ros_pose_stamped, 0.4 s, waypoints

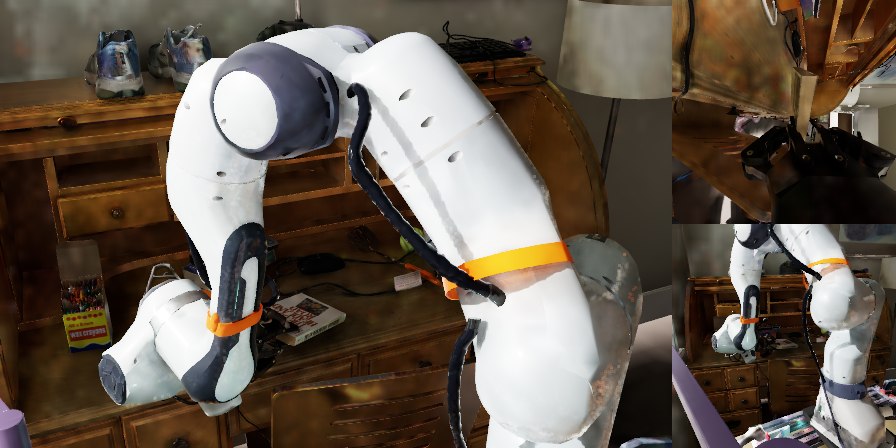R 522 -21 73, 24 -92 -32, 1 -33 94, 21. Camera -272 450 715, 73 -53 -43, -58 -81 0
pose: {position: {x: 0.5217, y: -0.0212, z: 0.0729}, orientation: {x: 0.809, y: 0.076, z: 0.097, w: 0.575}}
gripper: {position: 0.0210}

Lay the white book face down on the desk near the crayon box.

pose: {position: {x: 0.5194, y: -0.0248, z: 0.0896}, orientation: {x: 0.801, y: 0.071, z: 0.113, w: 0.584}}
gripper: {position: 0.0000}
